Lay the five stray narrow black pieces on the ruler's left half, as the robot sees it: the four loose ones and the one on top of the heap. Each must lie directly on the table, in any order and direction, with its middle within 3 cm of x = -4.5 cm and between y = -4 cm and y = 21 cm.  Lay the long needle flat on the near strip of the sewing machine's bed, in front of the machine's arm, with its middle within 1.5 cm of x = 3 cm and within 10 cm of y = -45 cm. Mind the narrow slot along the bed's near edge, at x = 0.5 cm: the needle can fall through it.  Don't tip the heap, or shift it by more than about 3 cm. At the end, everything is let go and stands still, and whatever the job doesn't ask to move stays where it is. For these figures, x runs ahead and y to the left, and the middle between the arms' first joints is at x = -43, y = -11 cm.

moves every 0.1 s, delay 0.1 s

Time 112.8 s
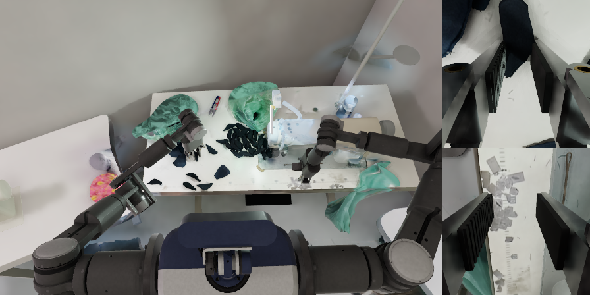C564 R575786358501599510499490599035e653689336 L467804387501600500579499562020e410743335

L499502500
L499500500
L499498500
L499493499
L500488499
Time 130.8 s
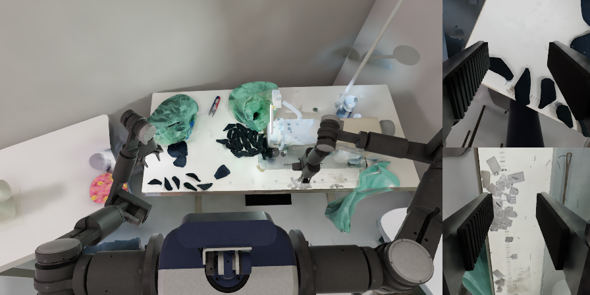C564 R575786358501599510499490599035e653689336 L424784371500600499586501552048e402757322

hold
hold
hold
hold
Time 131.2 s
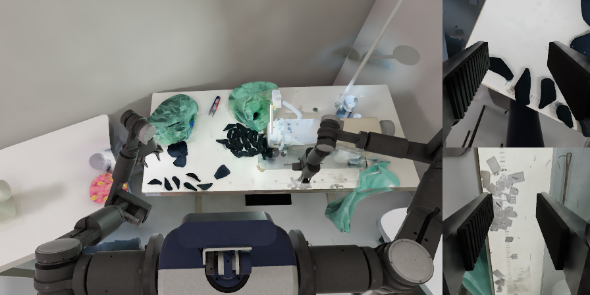C564 R575786358501599510499490599035e653689336 L424784371500600499586501552048e402757322

hold
hold
hold
hold
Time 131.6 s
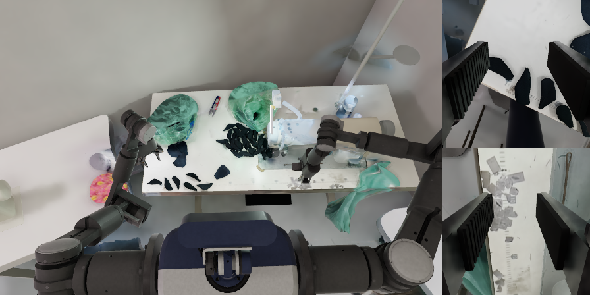C564 R575786358501599510499490599035e653689336 L424784371500600499586501552048e402757322

done
